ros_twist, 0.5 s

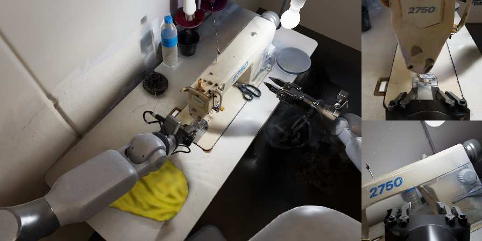R 435 -578 127, 96 27 1, 26 -89 -37, 52. L 466 -267 43, 24 -70 -67, -95 -32 -1, 26. Camera 131 13 852, 41 -28 -87, -56 -83 0

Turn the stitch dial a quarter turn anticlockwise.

right_twist: {linear: {x: 0.018, y: -0.049, z: 0.001}, angular: {x: 0.17, y: 0.04, z: 0.00}}
right_gripper: {position: 0.053}
left_twist: {linear: {x: 0.000, y: 0.000, z: 0.000}, angular: {x: 0.00, y: 0.00, z: 0.00}}
left_gripper: {position: 0.026}
